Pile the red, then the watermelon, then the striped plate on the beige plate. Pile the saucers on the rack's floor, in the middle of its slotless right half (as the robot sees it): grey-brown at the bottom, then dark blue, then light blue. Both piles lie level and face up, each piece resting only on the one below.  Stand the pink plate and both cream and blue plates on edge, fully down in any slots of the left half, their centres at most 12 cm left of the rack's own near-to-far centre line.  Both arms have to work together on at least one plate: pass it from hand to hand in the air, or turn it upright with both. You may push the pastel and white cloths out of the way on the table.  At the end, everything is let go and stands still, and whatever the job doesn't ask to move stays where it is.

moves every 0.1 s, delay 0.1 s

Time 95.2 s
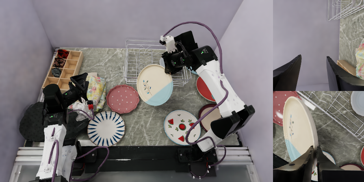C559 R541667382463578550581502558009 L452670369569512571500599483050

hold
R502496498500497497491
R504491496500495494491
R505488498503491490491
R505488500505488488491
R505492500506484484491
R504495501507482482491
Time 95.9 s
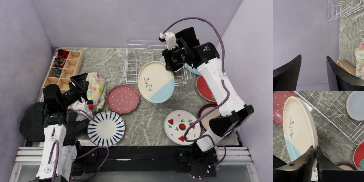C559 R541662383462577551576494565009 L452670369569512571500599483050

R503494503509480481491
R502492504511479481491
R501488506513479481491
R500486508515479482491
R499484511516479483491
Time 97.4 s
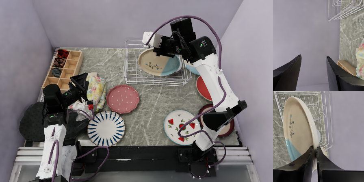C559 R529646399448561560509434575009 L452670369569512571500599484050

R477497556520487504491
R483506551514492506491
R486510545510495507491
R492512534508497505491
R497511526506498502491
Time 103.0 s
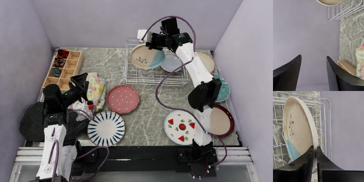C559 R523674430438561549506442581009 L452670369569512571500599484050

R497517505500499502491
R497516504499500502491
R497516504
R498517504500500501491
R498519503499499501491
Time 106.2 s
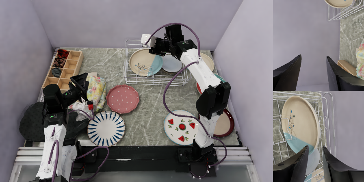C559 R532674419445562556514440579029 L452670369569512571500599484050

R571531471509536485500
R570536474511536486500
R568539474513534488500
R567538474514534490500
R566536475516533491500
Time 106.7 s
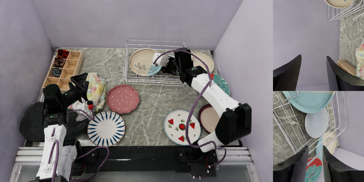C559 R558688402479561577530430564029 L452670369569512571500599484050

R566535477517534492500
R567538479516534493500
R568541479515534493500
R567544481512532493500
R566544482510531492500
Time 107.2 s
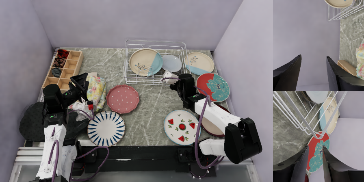C559 R579706389510549587540418541029 L452670369569512571500599484050

R557540485507526493500
R549541487503522493500
R541540489497517493500
R536538490493514493500
R526527492494510494500
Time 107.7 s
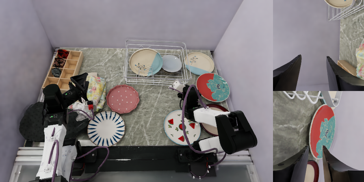C559 R595719385531545584544415529029 L452670369569512571500599484050

R518519493494507495500
R512514492495505495500
R511513493495505495500
R511514492494505495500
R511516491493505495500
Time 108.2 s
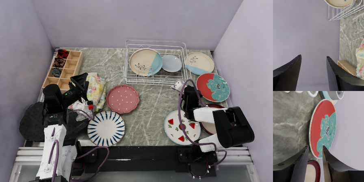C559 R597720385533543584544414527029 L452670369569512571500599484050

R510515491493504496500
R507511492495503497500
R504506495497502498500
R502504497
R500503499
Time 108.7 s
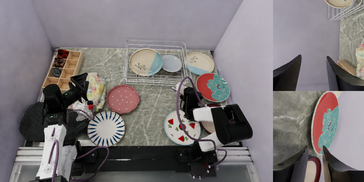C559 R600724383539546580542414529029 L452670369569512571500599484050

hold
hold
hold
hold
hold
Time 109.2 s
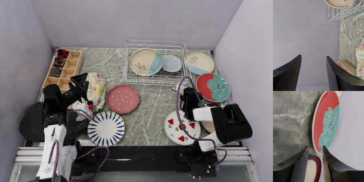C559 R600724383539547579542414530029 L452670369569512571500599484050

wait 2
R499499501
R501500509503498501500
R504501517505496502500
R509506521505496502500
R512507523506497503500
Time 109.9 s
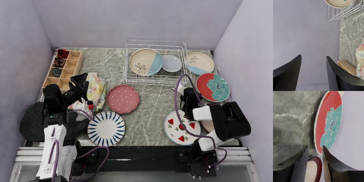C559 R602728384539549578541415532029 L452670369569512571500599484050

R511506522507497503500
R511504522507497502500
R510500522508497502500
R509498522508497502500
R507496521507498501500
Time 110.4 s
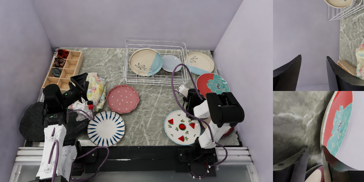C559 R608735386539551577542416534029 L452670369569512571500599484050

R507498518505499501500
R503499513504499501492
R500500509503498502492
R499500507503498502489
R499497507503498502495
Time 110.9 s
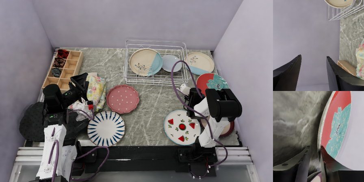C559 R610736389540549578542415532020 L452670369569512571500599484050

R499496507503498502500
R498497506502498502500
R498498506502498502500
R498497506502499502500
R498497505502499501492
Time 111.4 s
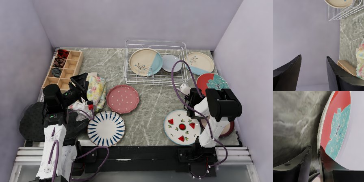C559 R610736389539548579542415531017 L452670369569512571500599484050

R499497504502499501492
R500498502502500501495
hold
hold
hold
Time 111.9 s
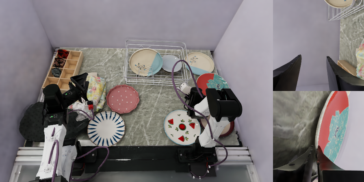C559 R610735390538547580543415530009 L452670369569512571500599484050

R499501500500500500490
R499501500500500500490
R499502499499500500495
R499502499499500500495
R499502499499500500495
R499502499
R500502499
R500502498
R501501499
R500502499
R501502498
R500501499
R501501498
R500501499
R500502499
R500501499
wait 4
R501492501501500499495
R501483503503501498495
R501471503506501498495
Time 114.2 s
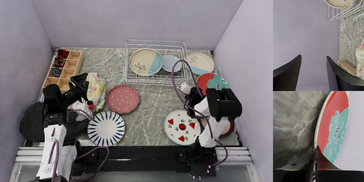C559 R610735391538547580543415530005 L452670369569512571500599484050

R500459503508501497495
R499446500511501496495
R497433499515502495495
R494431498517502495495
R495433499518503495495
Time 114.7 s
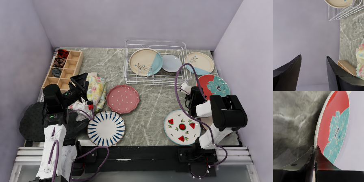C559 R607729386535552578545417534005 L452670369569512571500599484050

R501445501517504494495
R506457502515505494495
R510463505514506494495
R509462508515506494495
R509458511518505494495
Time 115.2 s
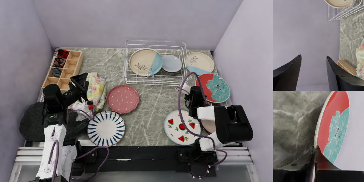C559 R605727383534553578545418536005 L452670369569512571500599484050

R509455513519505494495
R508456514519505494495
R507459514518504495495
R505466514516503497495
R502475512513502498495
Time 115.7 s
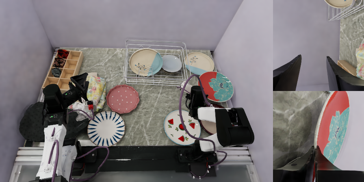C559 R607720384540545580541414529005 L452670369569512571500599484050

R500481511511501500495
R499485510509500501495
R498489509507499502495
R498493507505499502495
R498496505503499501495
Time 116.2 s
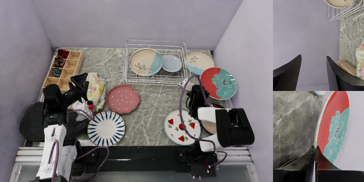C559 R608716386542538582541411521005 L452670369569512571500599484050

R498499503
R498501502
R498502501
R498503501
R498503501
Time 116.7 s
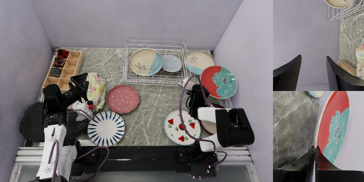C559 R608715387542536583541411518005 L452670369569512571500599484050

R498503501
R499503501
R498503501
R498503501
R499502501
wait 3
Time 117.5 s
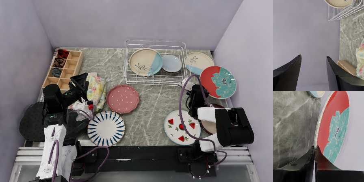C559 R607715387541537583541411520005 L452670369569512571500599484050

hold
hold
R502502492493504500495
R504504484487507500495
R503500478484513500495
R503494471484518500495
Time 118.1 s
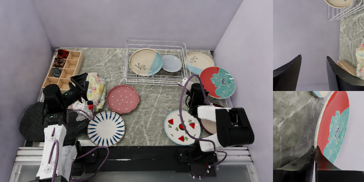C559 R606716387541544580543413526005 L452670369569512571500599484050

R502486466487525499495
R501481460490530499495
R501480454494534498495
R502479449497537496495
R506483444498538493495
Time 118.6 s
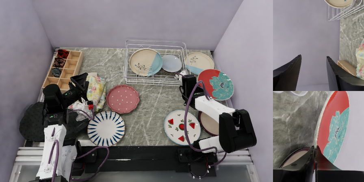C559 R598708383552552568556419519005 L452670369569512571500599484050

R509488441497537490495
R516502438495537488495
R521510436493535487495
R528515437492534486495
R531515439492532484495
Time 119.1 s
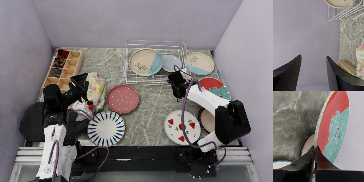C559 R592709375566556549567426496005 L452670369569512571500599484050

R534511446491528482495
R536507451490524480495
R538503456488519480495
R539501459487515479495
R539498461484510479495
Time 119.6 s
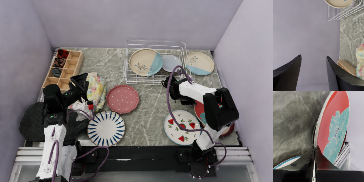C559 R594722367576559527565430472005 L452670369569512571500599484050

R536497462481506478495
R533491463480502478495
R531487464480501479495
R530484464481500480495
R529483464481500481495
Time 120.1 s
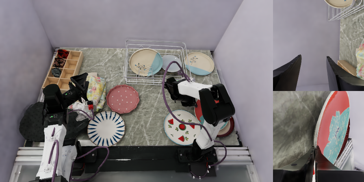C559 R595726366578558523562428470005 L452670369569512571500599484050

R529483464481500481495
R529483464481500481495
R528483465481500481495
R525482468482499482495
R520480474483498484495
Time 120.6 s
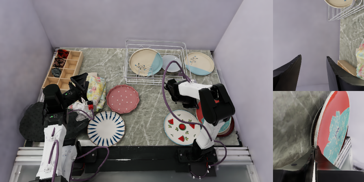C559 R598727363581555519558424471005 L452670369569512571500599484050

R516479479485497486495
R513481482486498489495
R511484483487498491495
R508488484488499494495
R506491486490499496495
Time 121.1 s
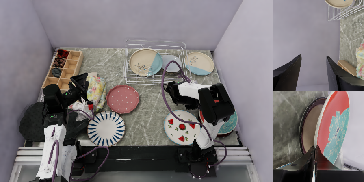C559 R602723360586548518551418476005 L452670369569512571500599484050

R504494488491500497495
R503495491493500498495
R502497493495500499495
R501498496497500500495
hold
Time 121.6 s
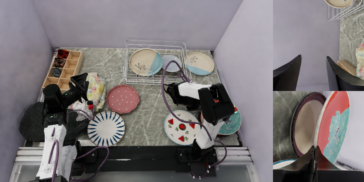C559 R603721357587546515549414482005 L452670369569512571500599484050

hold
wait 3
R499508500
R498515500501500503495
R498523500501500504495
R497529502501500504495
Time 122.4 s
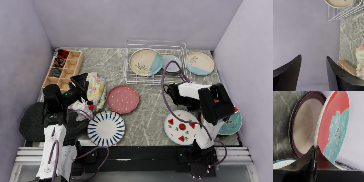C559 R603723356587546514548414484005 L452670369569512571500599484050

R496531504502501505495
R495532505502501505495
R495528504503501505495
R495526503503501505495
R495520503502501505495
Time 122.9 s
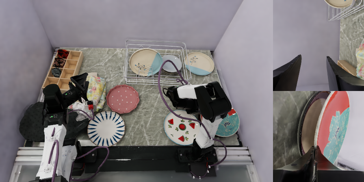C559 R604730357587547515549414484005 L452670369569512571499599484050

R495516503502501505495
R495513502501501504495
R496512501501501504495
R496511500501501504495
R496511501501501504495
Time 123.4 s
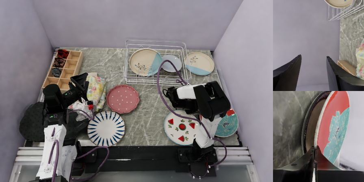C559 R603731357587547515549415483005 L452670369569512571499599484050

R496510500500501504495
R497508500500501504495
R497505499
R499502500
R499502500
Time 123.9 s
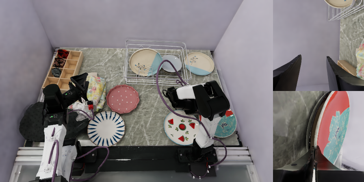C559 R603733357586549515551416483005 L452670369569512571499599484050

R499502500
R499502500
R499502500
R499502500
R499502500
R498502500
R498502500
R498502500
R499501499501501501514
R499500499501501501509
R499498500501501501518
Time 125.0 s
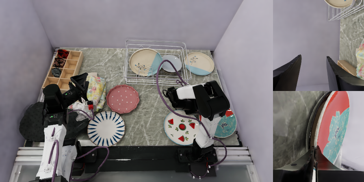C559 R603733357586548515550415484010 L452670369569512571499599484050

R496499501503502503509
R491495503503502504511
R485494505504503505505
R477487508504503505508
R471480511505502505505
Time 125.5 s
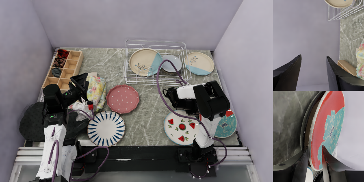C559 R603730357587548513549414487028 L452670369569512571499599484050

R459472501502497502500
R451468486497494500500
R443473469494488499500
R439478458493484499500
R440487452495480500500
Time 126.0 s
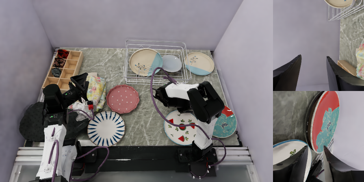C559 R585721354584548525549413499031 L452670369569512571499599484050

R441492451498477502500
R445496449500476504500
R448499448502475506500
R451501447503475508500
R453503447503475511500
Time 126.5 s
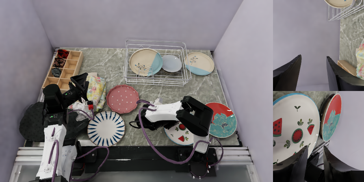C559 R561719337566549557545414522031 L452670369569512571499599484050

R457505449503476512500
R461506451502478514500
R466508458502481515500
R469510463501484516500
R480512474500489514500
